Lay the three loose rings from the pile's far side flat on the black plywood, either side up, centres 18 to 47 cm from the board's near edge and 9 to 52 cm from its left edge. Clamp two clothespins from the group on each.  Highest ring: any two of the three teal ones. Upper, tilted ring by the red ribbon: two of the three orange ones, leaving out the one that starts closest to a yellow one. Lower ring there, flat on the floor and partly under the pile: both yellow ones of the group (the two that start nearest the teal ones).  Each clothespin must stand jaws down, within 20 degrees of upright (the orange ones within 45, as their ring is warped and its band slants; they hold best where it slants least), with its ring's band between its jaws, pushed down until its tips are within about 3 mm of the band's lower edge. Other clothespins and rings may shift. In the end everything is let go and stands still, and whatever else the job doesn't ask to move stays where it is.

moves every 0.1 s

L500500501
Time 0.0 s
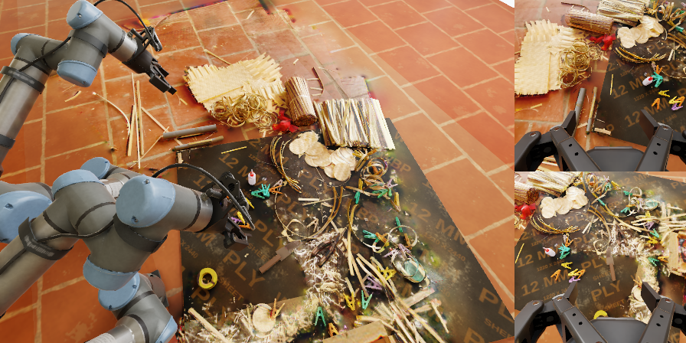C559 R488659307543587523546501411088 L426658432544587522543501410087

L501500503499498500500
L502500507497496501500
L503501512495493501500
L505501516494491502500
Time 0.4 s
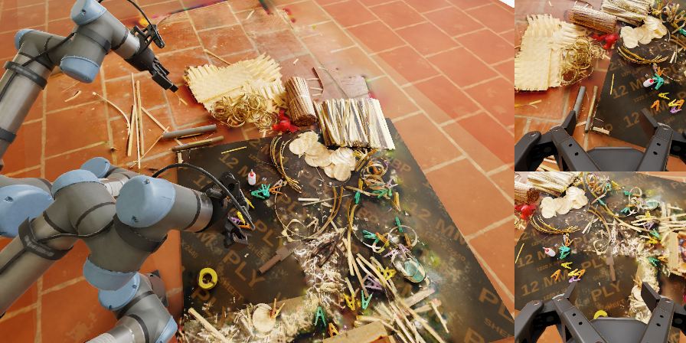C559 R488659307543587523546501411088 L426659434542588521548498413087

L506503519493489502500
L508503523493488503500
L510505526492486503500
L513506529491484504500
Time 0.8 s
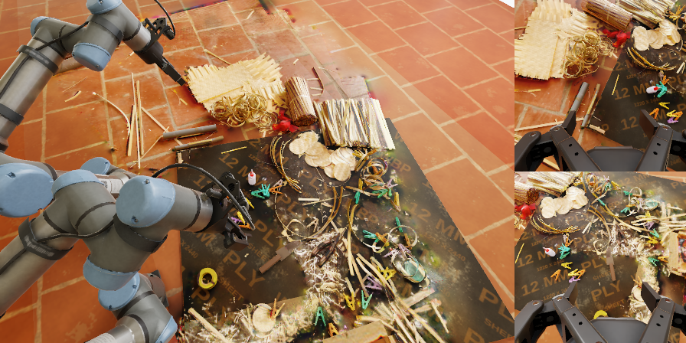C559 R488659307543587523546501411088 L430660443536592518562491422087

L515509531491482504500
L517512533491480505500
L520515535492479505500
L523517537492478506500
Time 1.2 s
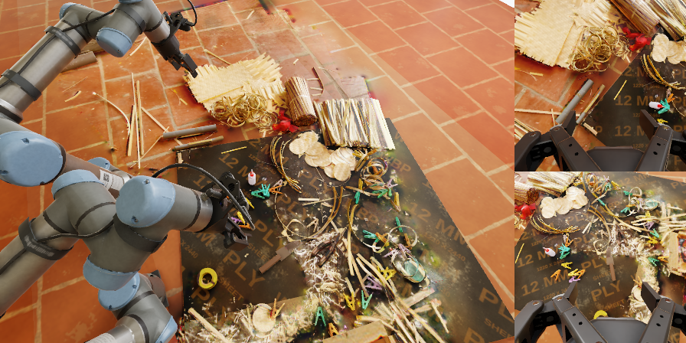C559 R488659307543587523546501411088 L436665455525596515581488442087

L526520537493478506500
L528524537494477507500
L531528537495477507500
L533531536497476507500
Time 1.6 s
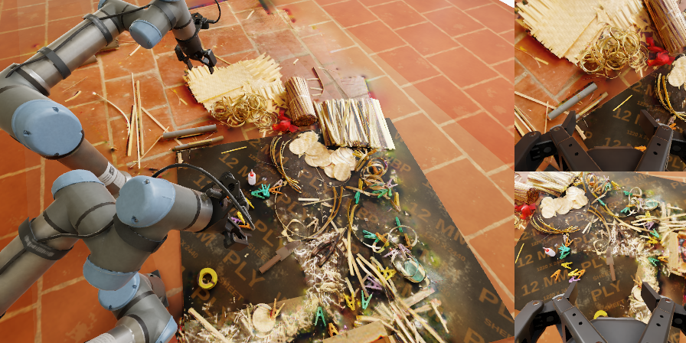C559 R488659307543587523546501411088 L447674468512598514595492469087

L535534534498476507500
L536538532499476507500
L538541530500477507500
L539543528502477507500
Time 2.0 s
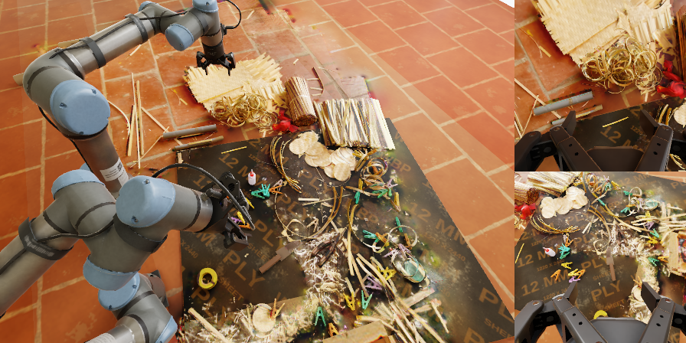C559 R488659307543587523546501411088 L460688480499599515600501499087

L539544525503478507500
L538545522504478507500
L537546518504480506500
L536546515505481505500
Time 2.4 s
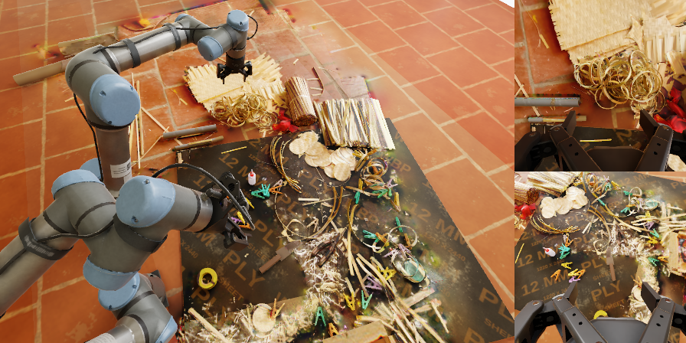C559 R488659307543588523546501411088 L474705487486598517596509526087

L534545512506483504500
L531543510506484504500
L528540508506485504500
L525537506506487503500
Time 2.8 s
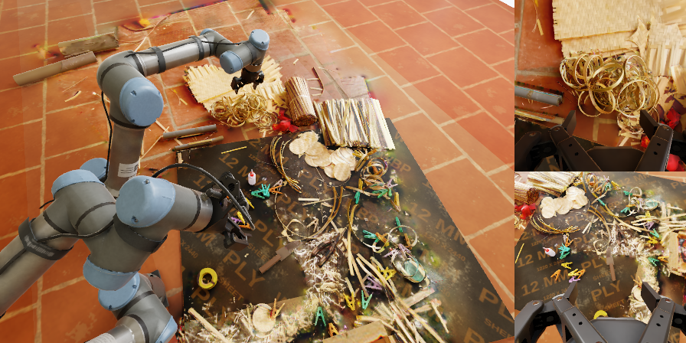C559 R488659307543588523546501411088 L485720490478595521588511546087

L522534503506489503500
L519529502505491502500
L515523502504492502500
L511517501503495501500
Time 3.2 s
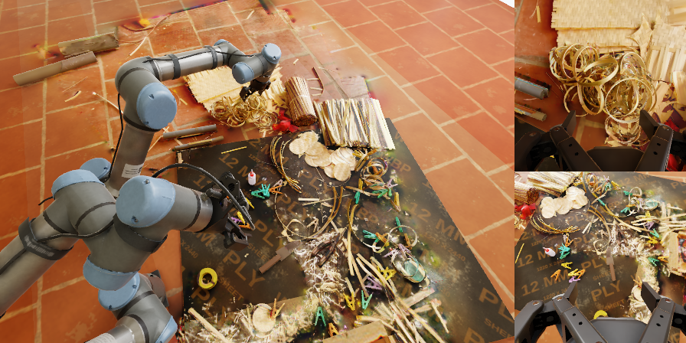C559 R488659307543588523546501411088 L491730491473593524582510556087

L507511501502497501500
L503505500
L501502500
hold
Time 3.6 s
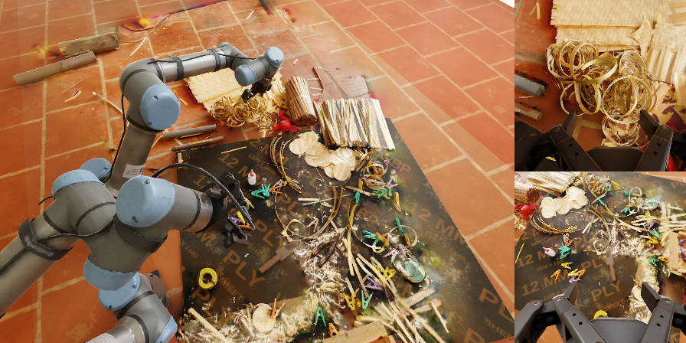C559 R488659307543588523546501411088 L492732491472593524581509558087

hold
hold
L499502501500500500460
L498504501500500499460
L497506501500500499460
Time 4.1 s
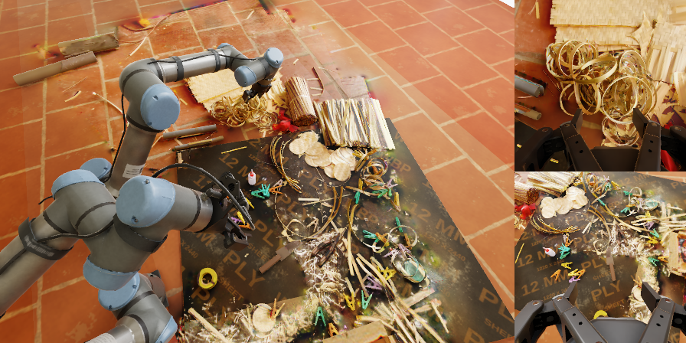C559 R488659307543588523546501411088 L492733491472593525581509558064

L496506500499499499460
L496504500499499499466
L495505500499499499475
L495506501499500499486
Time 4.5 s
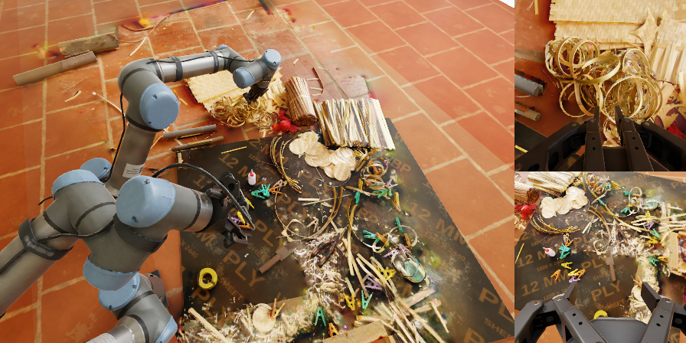C559 R488659307543588523546501411088 L491735491473593523581509559023

L495506501
L495509502
L495511503
L496512504
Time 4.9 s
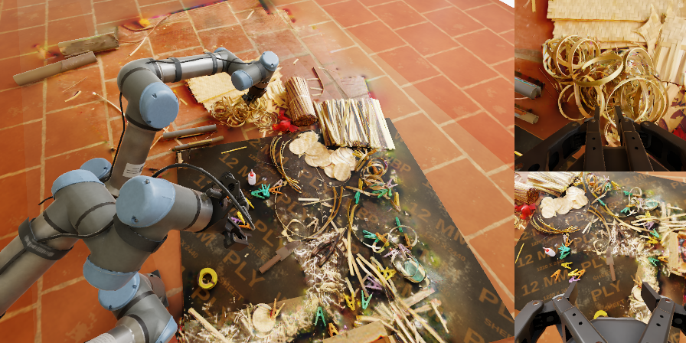C559 R488659307543588523546501411088 L489738492473594523581509558022

L496511503
L497510502
L497508502
L498508502
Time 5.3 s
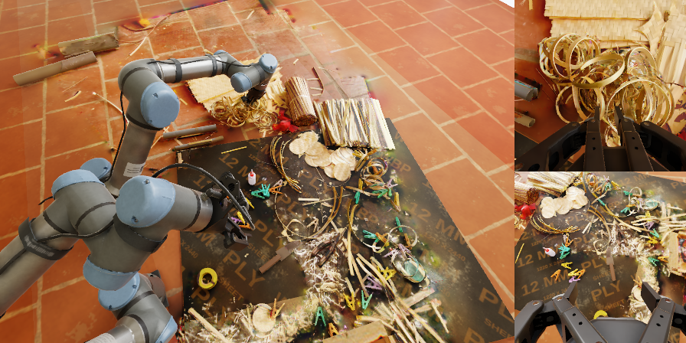C559 R488659307543588523546501411088 L488741493473594523581509558022

L498507502
L498505501500500500478
L499503501500499500478
L499501500500499500478
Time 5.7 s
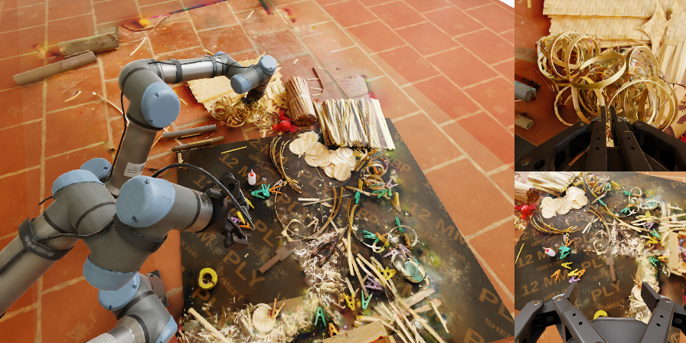C559 R488659307543588523546501411088 L488743493473594523581509559005

L499500501500500500493
hold
hold
hold
